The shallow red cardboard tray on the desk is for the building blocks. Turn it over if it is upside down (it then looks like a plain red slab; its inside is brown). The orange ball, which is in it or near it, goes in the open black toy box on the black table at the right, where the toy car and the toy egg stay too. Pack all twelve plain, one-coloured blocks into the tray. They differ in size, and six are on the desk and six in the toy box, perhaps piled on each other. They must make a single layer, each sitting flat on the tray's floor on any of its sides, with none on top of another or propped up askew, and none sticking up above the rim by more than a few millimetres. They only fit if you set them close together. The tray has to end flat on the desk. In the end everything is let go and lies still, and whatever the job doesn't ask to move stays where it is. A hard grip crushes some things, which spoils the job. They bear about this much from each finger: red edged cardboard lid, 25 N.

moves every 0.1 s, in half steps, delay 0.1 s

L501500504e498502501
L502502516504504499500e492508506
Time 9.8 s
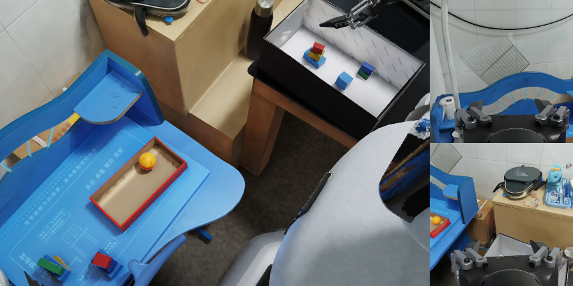C566 R558669405422559520525501597090e668637317 L415666264439527574577500564090e535675164

L505502536508508497500e481516512
L506504554511512494500e470526520
L510502573515518493500e459532526
L515500589518522494500e451536532
L523496606520526493500e442538539
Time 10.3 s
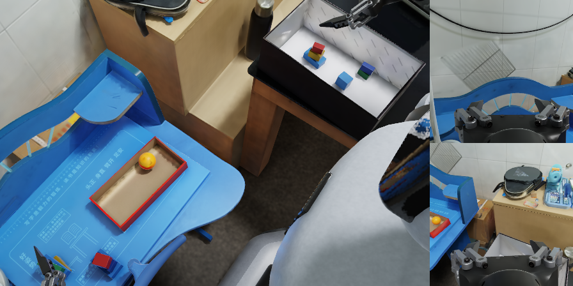C566 R558669405422559520525501597090e668637317 L417666277448521583583491555090e528680169

L533492619520532493500e432538547
L542486631520536493500e422536552
L551480640518540494500e414532558
L565474644516544495500e407526563
L577470643515546496500e403518567
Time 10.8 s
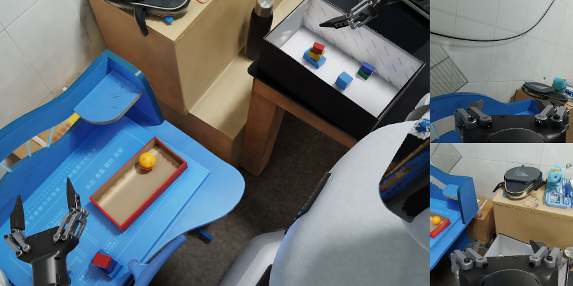C566 R558669405422559520525501597090e668637317 L428663310478509597595479523090e509688181

L590470640512548499500e398510571
L599472633508550501500e395498573
L605476624504552505500e391488575
L608484611499552508500e390474577
L606494595494548512500e392462573
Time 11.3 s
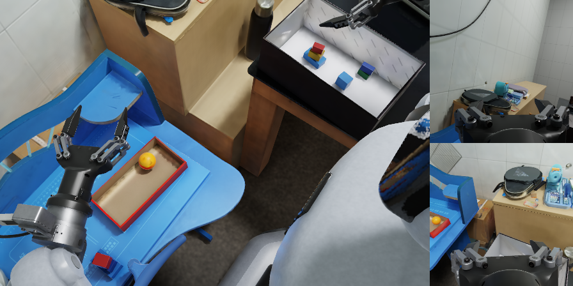C566 R558669405422559520525501597090e668637317 L454656343523501597595479478090e484688200

L601506579490546513500e397450569
L593518562487546515500e401440568
L576530547483542518500e407430563
L556540533480536520500e415422557
L537544519479532521500e422416550
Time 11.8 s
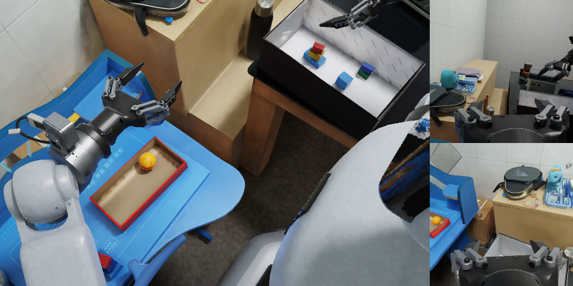C566 R558669405422559520525501597090e668637317 L479659360559517579581486443090e459674217

L519548508476526521500e431412545
L498550501476522521500e439410539
L482548493476518521500e447410533
L466542488476512521500e457412526
L455536484479510521500e466418521
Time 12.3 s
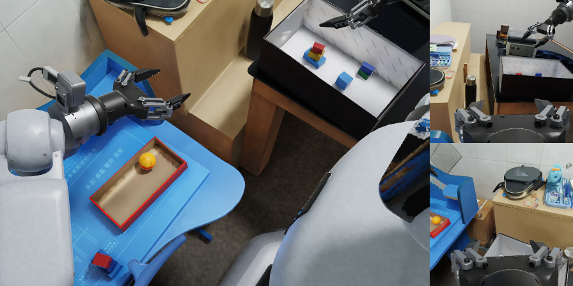C566 R558669405422559520525501597090e668637317 L482671361569543558569486429090e443653227

L450530480479506519500e472424516
L448524482482504516500e479432511
L451518482485502514500e484442509
L456512486489500511500e489454506
L467506487492500509500e492466503
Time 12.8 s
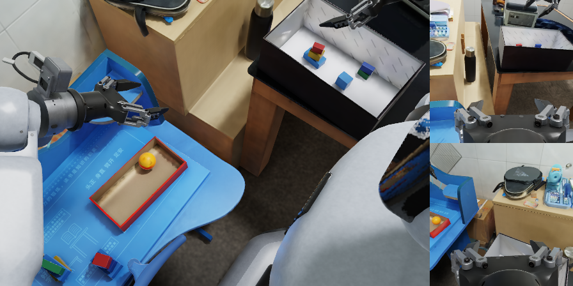C566 R558669405422559520525501597090e668637317 L471678356564561547567485428090e437636231

L480502493495500504500e497480502
L490500497e498492501
hold
hold
hold
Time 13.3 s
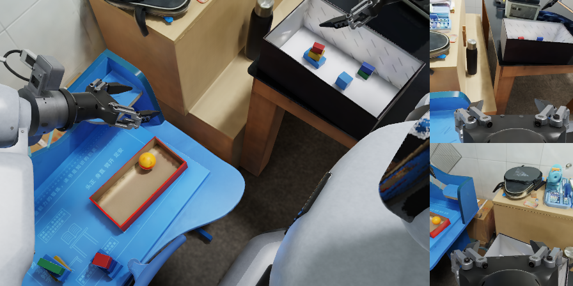C566 R558669405422559520525501597090e668637317 L467678355562564545568484428090e436632232

hold
L503502500e500496503
L517504502498502501500e498490507
L531510504495506504500e497480515
L548516504492508506500e497470525
L558524501490510507500e496460528
L565534493488512507500e497450532
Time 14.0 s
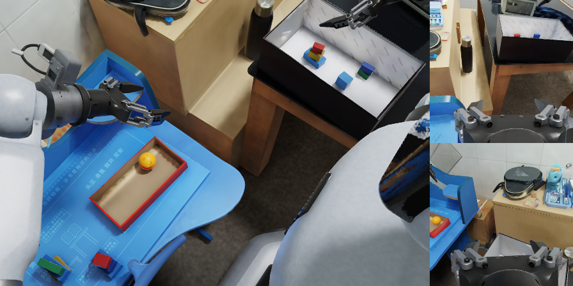C566 R558669405422559520525501597090e668637317 L474681355563567540565483426090e435627235

L565544483483510511500e500440536
L558556471480508513500e502430536
L548564458477508515500e506424538
L529574443473506518500e512418539
L509576430471502522500e515412536
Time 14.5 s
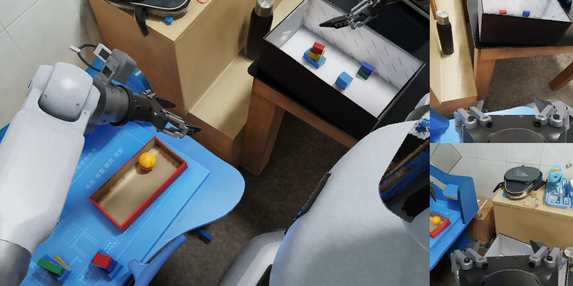C566 R558669405422559520525501597090e668637317 L488693349558578524562476426090e436611244

L484578417468496524500e520410533
L463576405468492527500e526408531
L437570395469490529500e532406526
L417558385469486531500e537408522
L397544382470482533500e542412518
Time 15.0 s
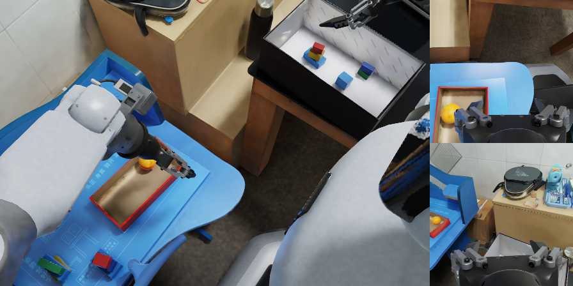C566 R558669405422559520525501597090e668637317 L480712327538592504573472438090e442588252

L390528380471478532500e544418514
L383512380474476532500e544424512
L386498383477478533500e543432507
L396488393480478530500e542440506
L410480405484480525500e538450504
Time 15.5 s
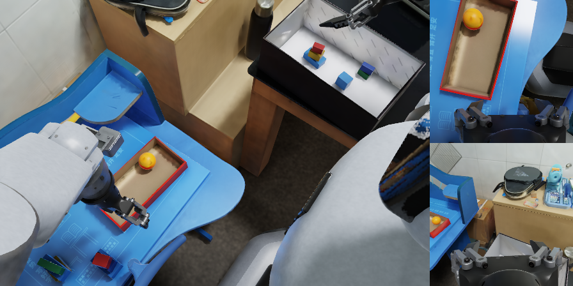C566 R558669405422559520525501597090e668637317 L452716299512598488590484460090e453569255

L426478420487484523500e531460501
L445482441491488517500e523472500
L472488463493494508500e514484502
L488494484e506494501
L499500496
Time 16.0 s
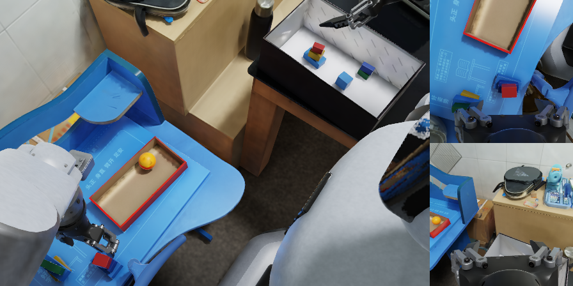C566 R558669405422559520525501597090e668637317 L438712284500598480596494471090e459561256

hold
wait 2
R497500500e501498504
R491502502503496498500e499496516
R481506502505490494500e498490534
R468508501506484491500e496486551
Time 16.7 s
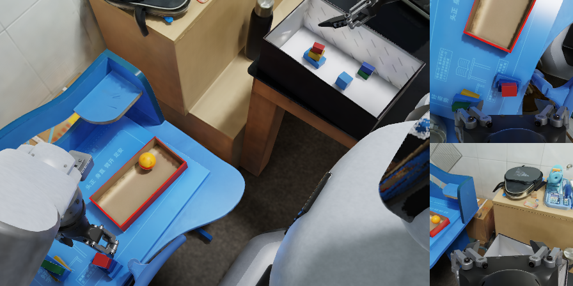C566 R556670405422560519523499597090e667636320 L438712284500598480596494471090e459561256

R460512503507480490500e494480565
R452514504510474487500e488476577
R446518501512470486500e483472586
R436520499513468485500e474468595
R431526495515464481500e463466604
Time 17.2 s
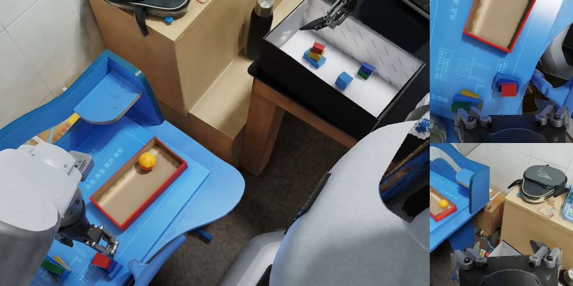C566 R544673406426567508500489599090e664630339 L438712284500598480596494471090e459561256

R424528490517460479500e451462610
R419530484517458479500e439460612
R416536479519454478500e427458611
R412538474520452480500e413458610
R412542467520450480500e399458605
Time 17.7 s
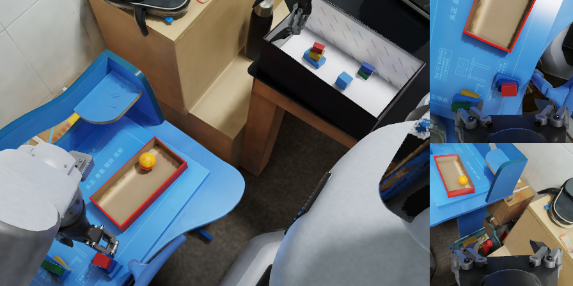C566 R522680402440580495460476588090e648620367 L438712284500598480596494471090e459561256

R413546458521448479500e386460597
R411546452523446477500e372464590
R413546448524444479500e363462577
R415544444523444480500e356464562
R418546439523446480500e351470549
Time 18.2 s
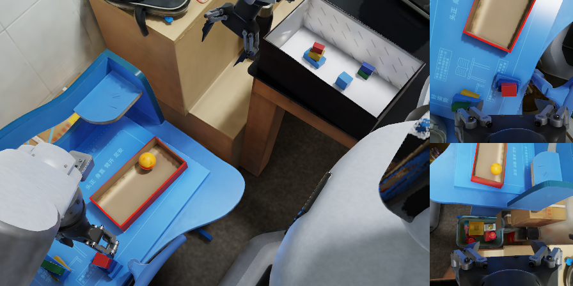C566 R499692389461592488419472551090e617610390 L438712284500598480596494471090e459561256

R422548434524444482500e348476535
R428550429523444485500e351480519
R433548428523446485500e354484506
R439546426523448485500e357488494
R443542425521450489500e364490483
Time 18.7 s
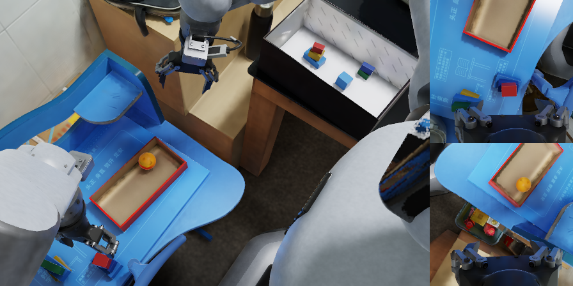C566 R480704371480598495402480498090e578605396 L438712284500598480596494471090e459561256

R449538426520454490500e377494474
R455536428520456490500e383498466
R459532430518460491500e395500462
R466530436515464493500e410500461
R469524443514468495500e424502463
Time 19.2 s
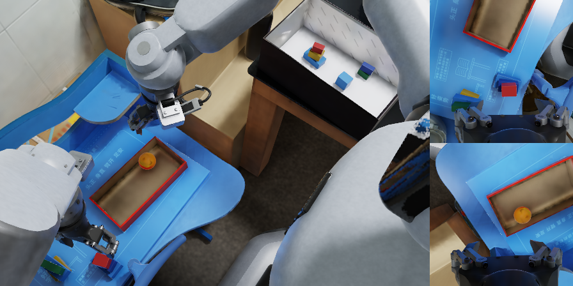C566 R467713352488599507410493457090e548603389 L438712284500598480596494471090e459561256

R476520453512474496500e438502465
R482516461508478497500e453502471
R488512471506484498500e466502478
R492508486504492499500e479502486
R498504494e491502494
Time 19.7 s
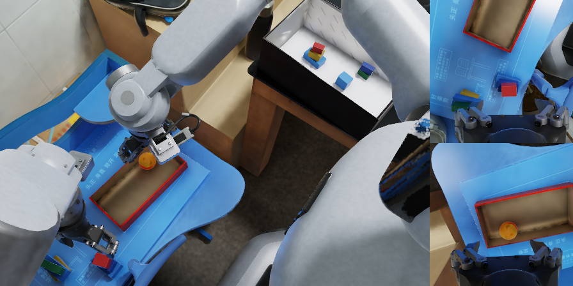C566 R462716341489598513421499439090e534603382 L438712284500598480596494471090e459561256

hold
hold
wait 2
R494510502500500500473
R491520504500500500473
R489526506499500498481
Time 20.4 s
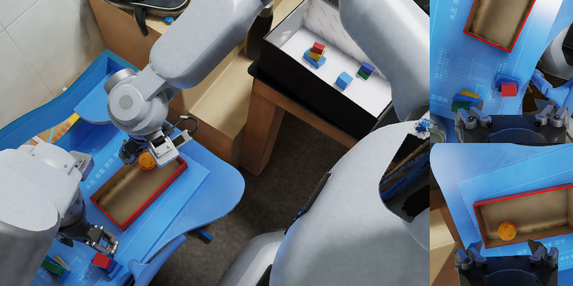C566 R461718341489598514421500439075e533604381 L438712284500598480596494471090e459561256

R489528506499500498494
R486528505
R490526503
R494528502
R497530502
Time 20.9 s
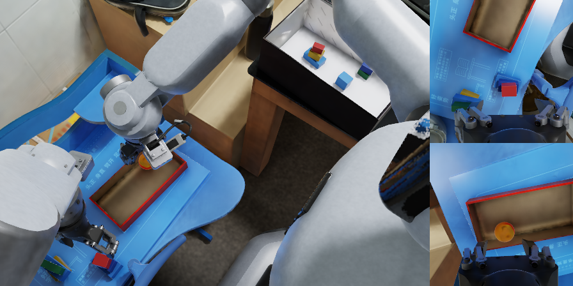C566 R458724342489599513421500439063e530608380 L438712284500598480596494471090e459561256

R500524503
R500522500
R500526500
R502522499
R501522502e501528502
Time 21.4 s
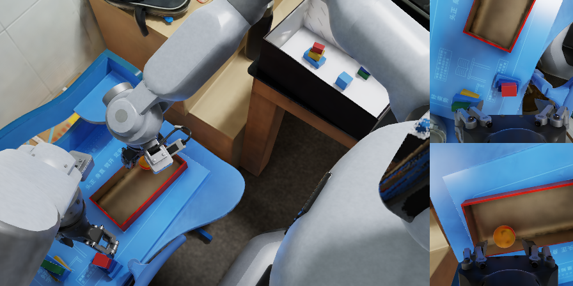C566 R458731342489599513421500438063e529612379 L438712284500598480596494471090e459561256

R498526501e501532502
R502522499
R499512498
R499510498
R500508500500500500472
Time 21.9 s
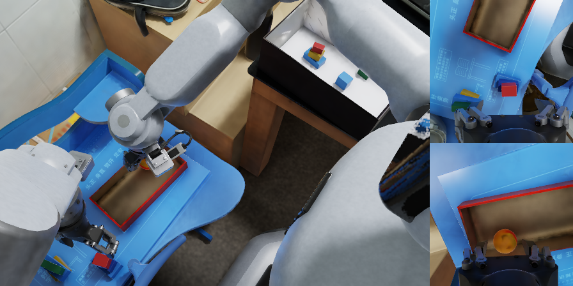C566 R458735342489599513421500438063e529617379 L438712284500598480596494471090e459561256

R501504502500500500472
R500500500501500502481
R500500500500500500495
hold
hold
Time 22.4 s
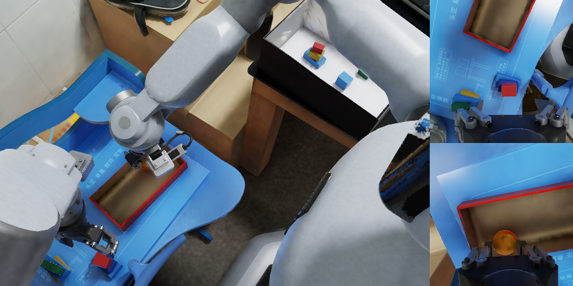C566 R458736343489598514421500438039e529617379 L438712284500598480596494471090e459561256

R500500500500500500506
R500488500
R500474500
R500446507
R505424514
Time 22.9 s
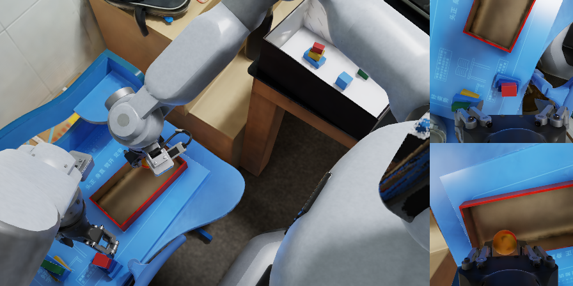C566 R458733343490599513421500439039e530615380 L438712284500598480596494471090e459561256

R528422534498504501500
R553430550498508501500
R569438561497514500500
R569440558497516500500
R567440562497516500500
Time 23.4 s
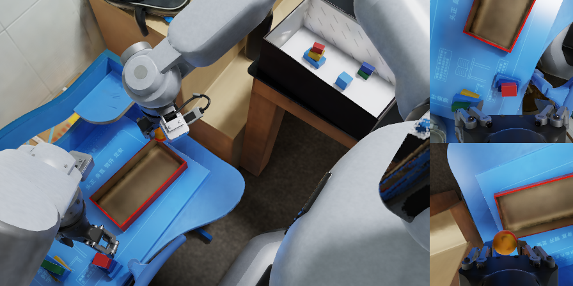C566 R470715354491599513416499445039e546604388 L438712284500598480596494471090e459561256

R568440559496516501500e590448522
R568440559496518501500e592446515
R569440563497516500500
R569442563496516498500
R569442563496518498500
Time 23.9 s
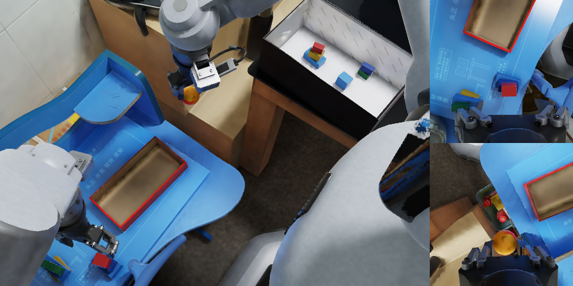C566 R488700370494599510409498459039e570594394 L438712284500598480596494471090e459561256

R567440562497518500500e592466495
R567440562497518500500e590464489
R567440565497518500500
R569442563497518500500
R567442565497518500500
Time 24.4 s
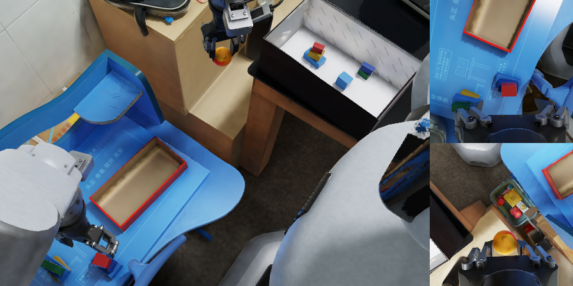C566 R506685386497600507403499474039e594589393 L438712284500598480596494471090e459561256

R565442566496518501500e576484477
R565440566496518501500e569480475
R568438569497520500500
R567442567497520500500
R567442567497520500500
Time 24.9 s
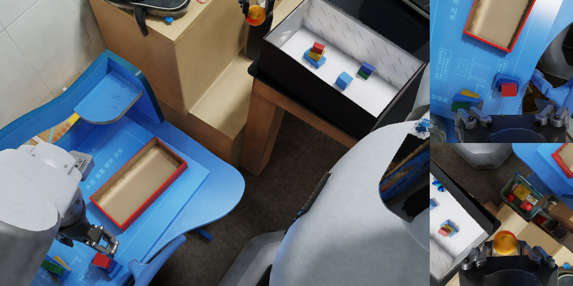C566 R524671402499600503401499490039e612587387 L438712284500598480596494471090e459561256

R565444566499520498500
R562448561499520498500
R544462544497516500500
R529476531500514500500
R514490515500508500500e496474485
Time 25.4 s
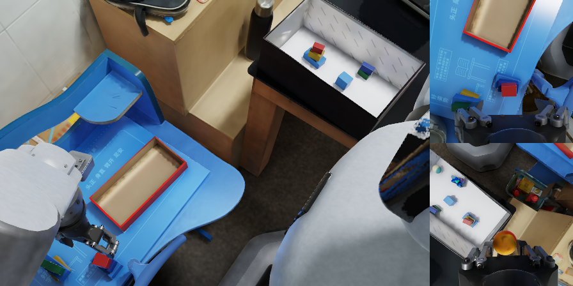C566 R537659415500600500400500505039e619575379 L438712284500598480596494471090e459561256

R504496505e494480489
R502498503
hold
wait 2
R500508500500502500500e498502501
R500536493496512501500e502512506
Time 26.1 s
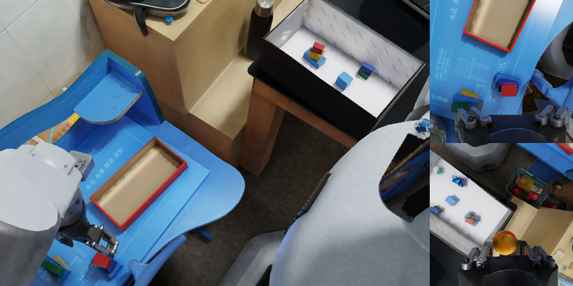C566 R538658416500600500400499508039e619573378 L438712284500598480596494471090e459561256

R499574483492524503500e504524512
R505606474490534503500e509536516
R511626469491540502500e512544519
R520638470493544500500e513550517
R530640467495544496500e515552516
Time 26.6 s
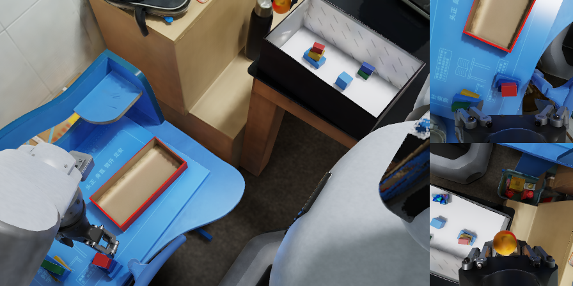C566 R538681413495600496407497536039e621580381 L438712284500598480596494471090e459561256

R541634468500542493500e515550513
R546620468502536493500e514546509
R547600469502530493500e515540506
R542576476502522493500e511530504
R528546484502512496500e507518502
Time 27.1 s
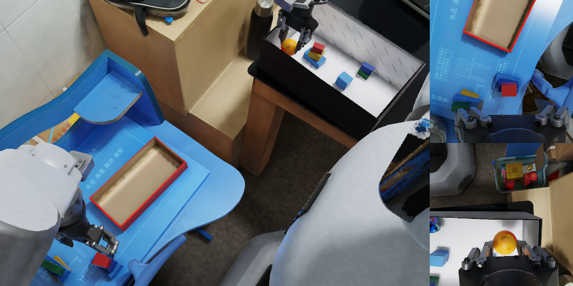C566 R548710408498600499425499566039e624592383 L438712284500598480596494471090e459561256

R513518490e501508502
R502504496
hold
hold
hold
